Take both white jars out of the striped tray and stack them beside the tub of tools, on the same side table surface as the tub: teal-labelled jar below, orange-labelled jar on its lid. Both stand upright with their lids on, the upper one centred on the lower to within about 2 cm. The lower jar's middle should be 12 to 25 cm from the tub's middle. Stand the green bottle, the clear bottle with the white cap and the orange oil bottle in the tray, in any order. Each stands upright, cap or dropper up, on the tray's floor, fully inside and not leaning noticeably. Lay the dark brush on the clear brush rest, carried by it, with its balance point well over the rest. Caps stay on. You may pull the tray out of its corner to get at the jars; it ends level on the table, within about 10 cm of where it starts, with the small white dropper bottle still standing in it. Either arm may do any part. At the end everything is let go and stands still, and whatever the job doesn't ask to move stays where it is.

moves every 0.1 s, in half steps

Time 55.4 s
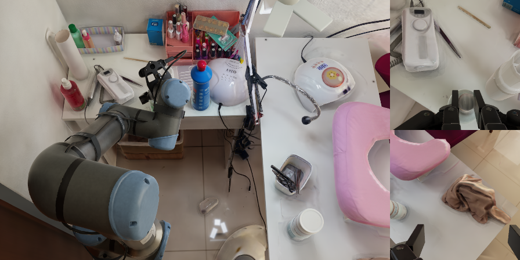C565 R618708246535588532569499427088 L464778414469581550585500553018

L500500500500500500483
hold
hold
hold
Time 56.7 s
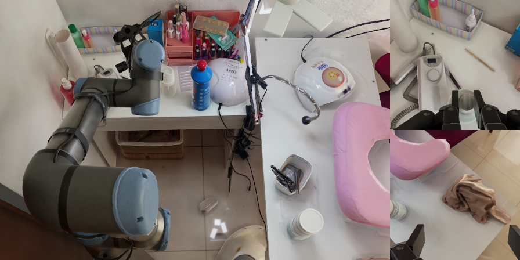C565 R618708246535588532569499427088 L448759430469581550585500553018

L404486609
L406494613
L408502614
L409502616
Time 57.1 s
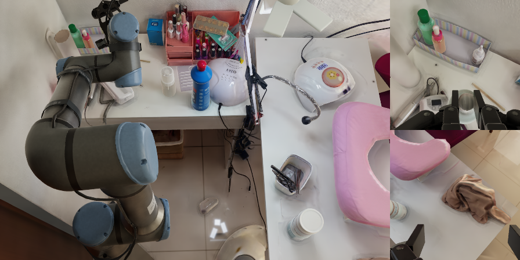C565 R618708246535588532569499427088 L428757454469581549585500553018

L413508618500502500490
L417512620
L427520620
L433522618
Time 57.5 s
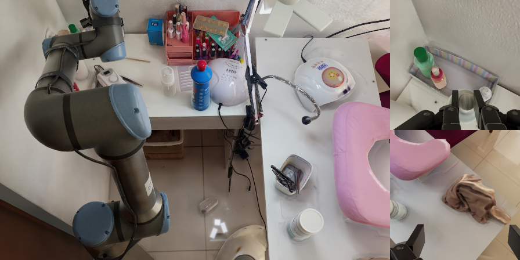C565 R618708246535588532569499427088 L413760476469581550585500552018

L449524599
L460520581
L479512543
L490506517
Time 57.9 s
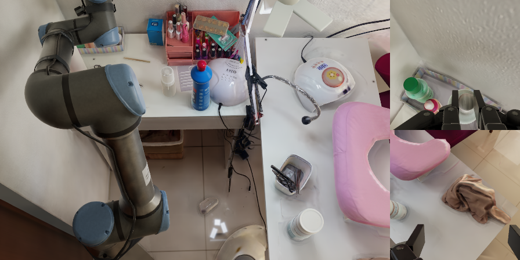C565 R618708246535588532569499427088 L407763488469581550585500552018

hold
hold
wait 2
L501520502
L501540502
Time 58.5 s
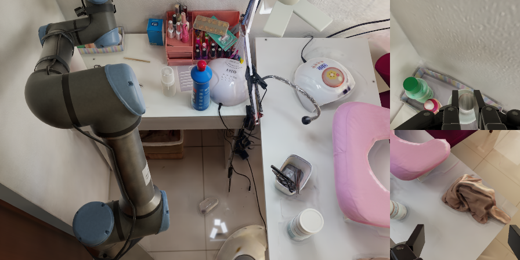C565 R618708246535588532569499427088 L407765488469581550585500552018

L501560502
L500562500
L500556500
L500546500
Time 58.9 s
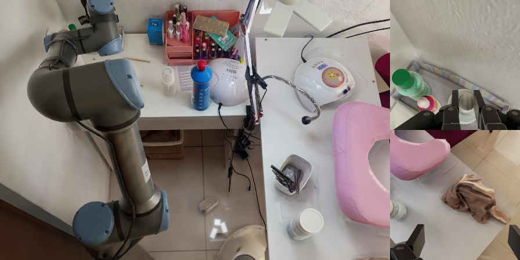C565 R618708246535588532569499427088 L407775489469581550585500552018

L500528500
L500518500
L500508500
L500506500
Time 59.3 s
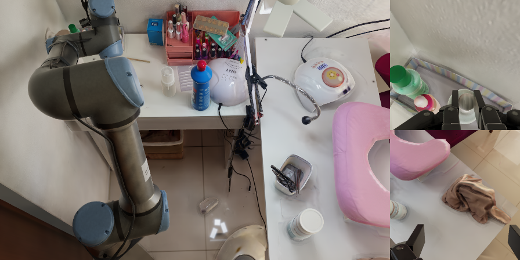C565 R618708246535588532569499427088 L407778489469581550585500552018

hold
hold
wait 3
L500500500500502500517
L500500500500502500517
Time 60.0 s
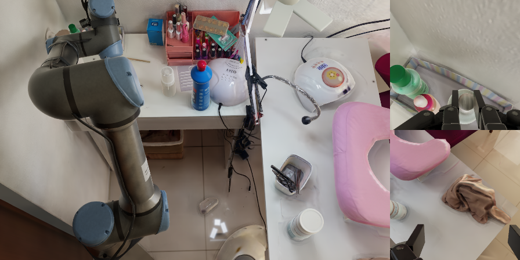C565 R618708246535588532569499427088 L407778489470581550586500552022

L509476489500502500517
L515454477500500500509
L528438457498496497500
L535442450492492493500
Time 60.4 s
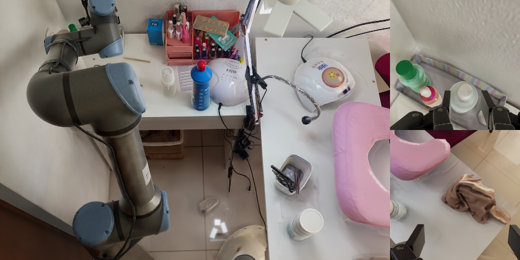C565 R618708246535588532569499427088 L410771484470582548585500553035

L554470428481480481500
L566496415472470471500
L575520406467464465500
L575526409467464465500
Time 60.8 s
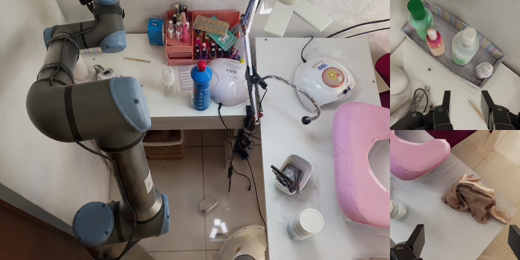C565 R618708246535588532569499427088 L422771468479594528573496568035

L570542412467462465485
L565550413467462465485
L558566416467464465485
L550576419468466466500
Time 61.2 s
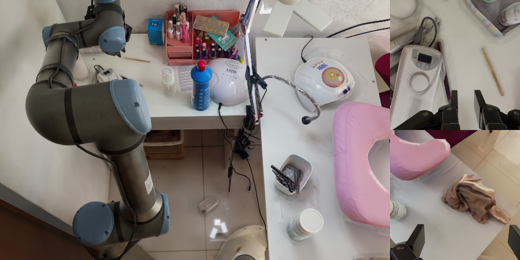C565 R618708246535588532569499427088 L433782452497600504554498584020

L539572435473472473500
L531562448479476478500
L516534474489488488500
L506514488496494495500
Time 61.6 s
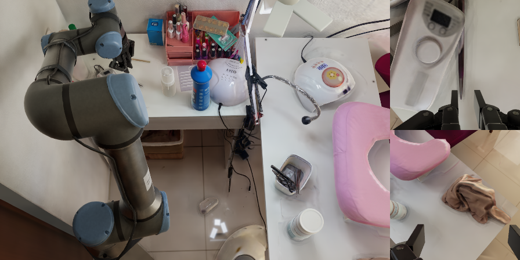C565 R618708246535588532569499427088 L438791444510599493543503590019

hold
hold
hold
hold
L503526498
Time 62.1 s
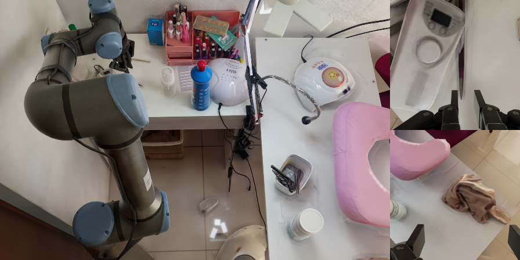C565 R618708246535588532569499427088 L438792443510599493543502590019

L504556495
L507576492
L508574494
L508562494
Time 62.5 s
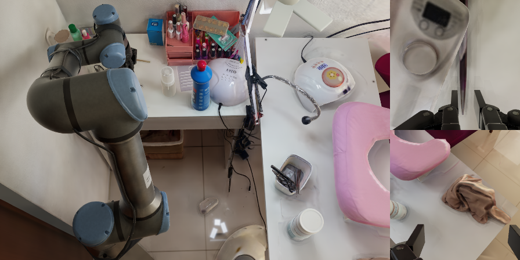C565 R618708246535588532569499427088 L439804443510599493543502590019

L506552495
L505534496
L505522496
L503510498499502498481
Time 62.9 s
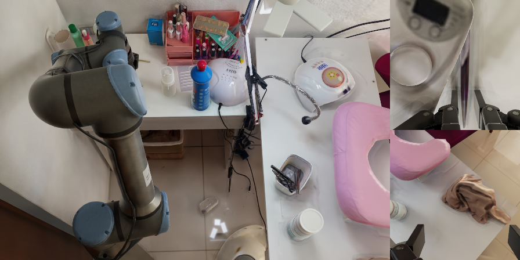C565 R618708246535588532569499427088 L440809442510599493543502590019

L503506498499502498481
L502504499499500498482
L500504500498500501493
L500504500498500501493
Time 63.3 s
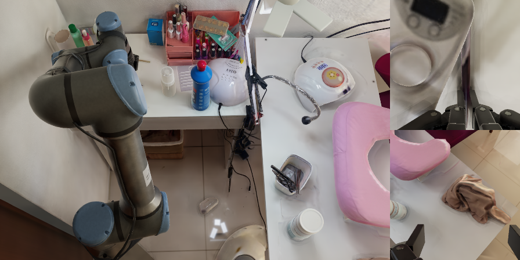C565 R618708246535588532569499427088 L440809442510599492543503590007

L500502500500500500493
hold
hold
hold
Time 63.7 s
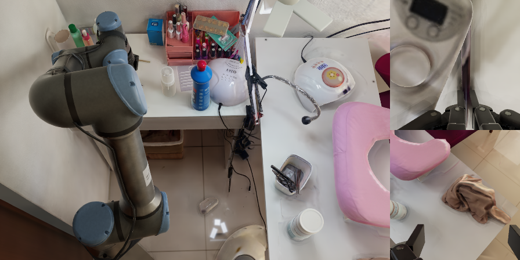C565 R618708246535588532569499427088 L440810442510599493543502590007

hold
L509496513
L516488528500502500493
L526452528499522498493
L526420516499542498493
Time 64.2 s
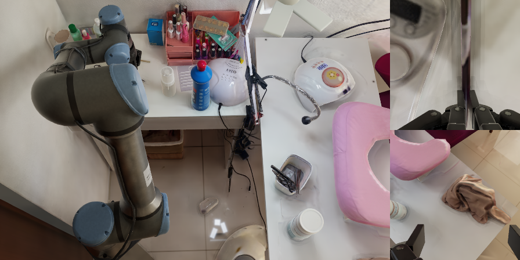C565 R618708246535588532569499427088 L443805446510599491550503587007

L527390503500560497493
L525380497502564496493
L528380494502566496493
L531386492502566496493
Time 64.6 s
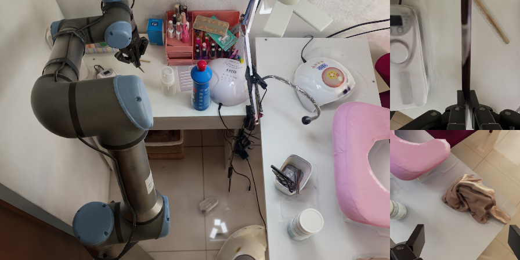C565 R618708246535588532569499427088 L448784445508599488580501560007

L543402491502566496493
L549414489502566496493
L562434487502566496493
L568444485503566498493
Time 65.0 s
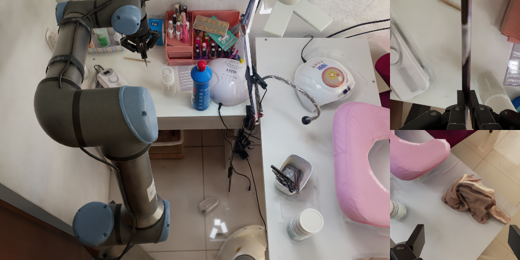C565 R618708246535588532569499427088 L455771444506599486596498527007

L581462483500566497493
L587472484500566497493
L594486483500566497493
L597492481502568496493
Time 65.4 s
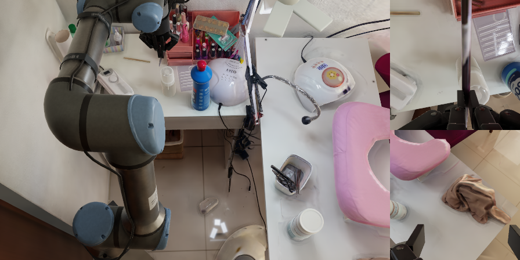C565 R618708246535588532569499427088 L473765440501599486598496479007

L599508480502566496493
L599518480502566496493
L569558487500546497493
L540588491499528498493
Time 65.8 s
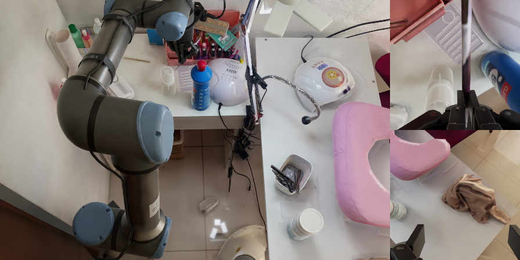C565 R618708246535588532569499427088 L489771437498599487584494446007

L512608496500508500493
L506604498
L499604498
L500604497
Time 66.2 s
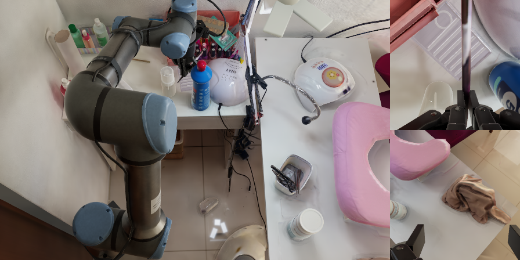C565 R618708246535588532569499427088 L490788437498599487583494444007

L500594497
L500582500
L500562500
L502548499
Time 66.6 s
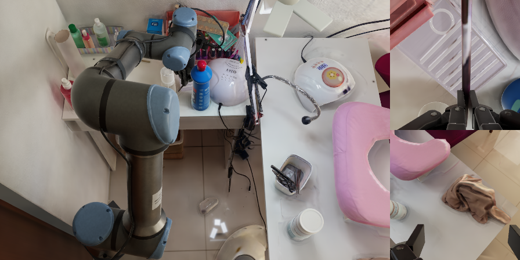C565 R618708246535588532569499427088 L490803437498599487583494444007

L500528497
L500518497
L499508498
L500504500
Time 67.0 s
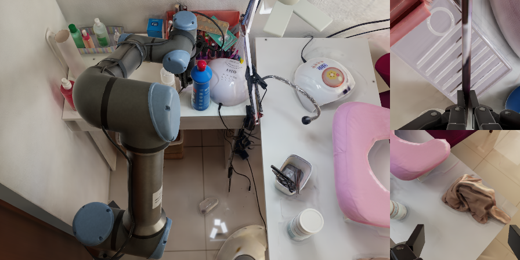C565 R618708246535588532569499427088 L490807436498599487583494444007

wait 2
L500504500
L500506500
L500504500500500500514
L500502500500500500512
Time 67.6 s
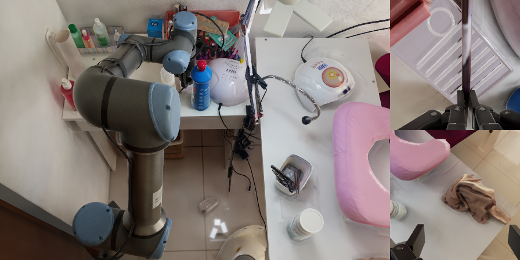C565 R618708246535588532569499427088 L490807437498599487583494444012

L502474499498500501512
L500448500
L500412500
L501398502
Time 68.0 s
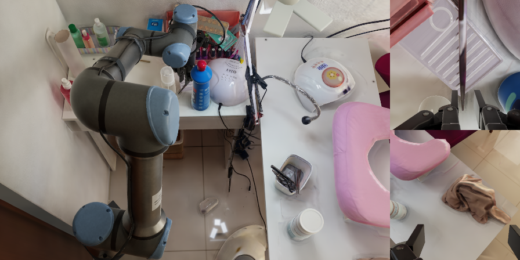C565 R618708246535588532569499427088 L490798436497599486583494444019

L500388503
L500390503
L488386501506496498500
L480380500509490499500
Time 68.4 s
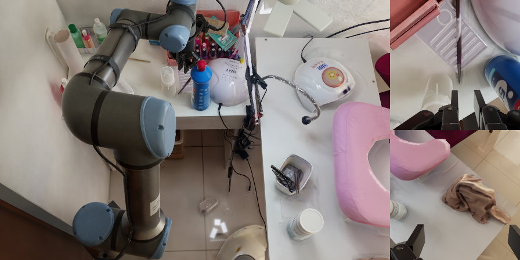C565 R618708246535588532569499427088 L489777436498599487583495445019

L463374500515482497500
L453370500518478497500
L429382495528468494540
L416396490534460495540
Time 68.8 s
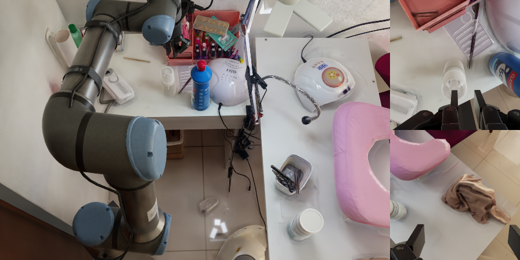C565 R618708246535588532569499427088 L478755436501600501591499459026

L405420488540452493540
L405436488540452493540
L403448486540452493540
L403448486540454493532
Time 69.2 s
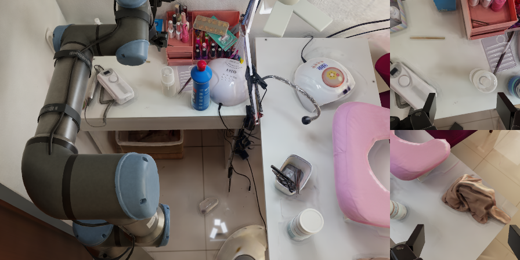C565 R618708246535588532569499427088 L461744434501596526599502489073

L419456487532460494521
L433464489528466494509
L465480496515482497500
L484490499507492500500
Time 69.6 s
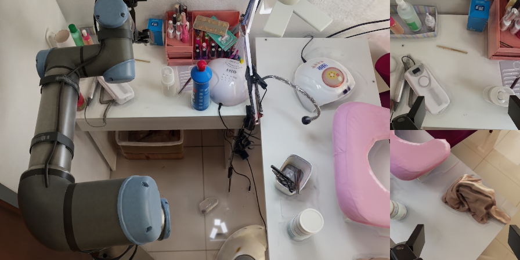C565 R618708246535588532569499427088 L450738432497591541600500507088

L500498500
hold
hold
hold
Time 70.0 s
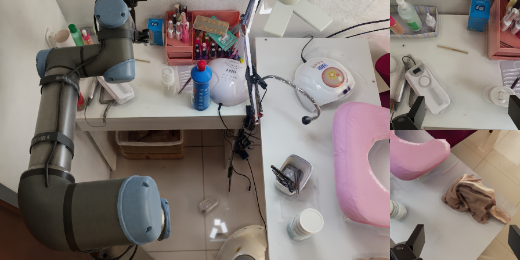C565 R618708246535588532569499427088 L450738432497591540600500508088

hold
hold
hold
hold
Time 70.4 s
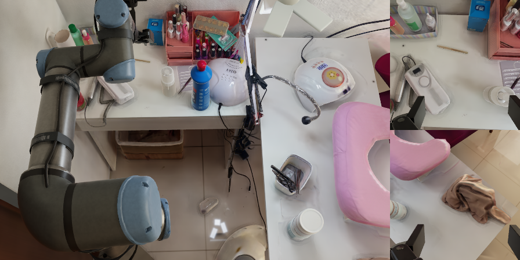C565 R618708246535588532569499427088 L450738432497591541600500508088

hold
hold
hold
hold
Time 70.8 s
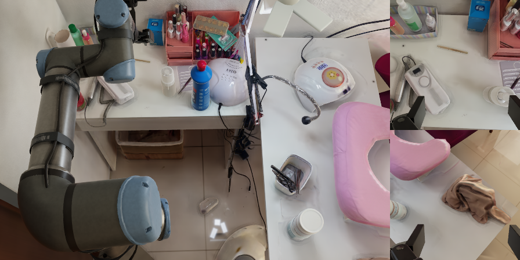C565 R618708246535588532569499427088 L450738432497591541600500508088

hold
hold
hold
hold
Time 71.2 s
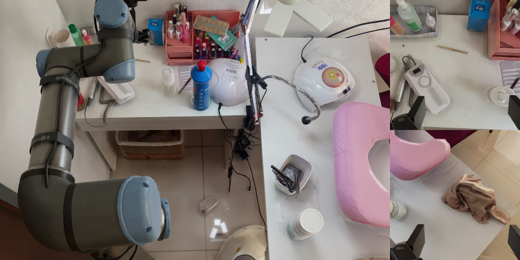C565 R618708246535588532569499427088 L450738432497591541600500508088

done
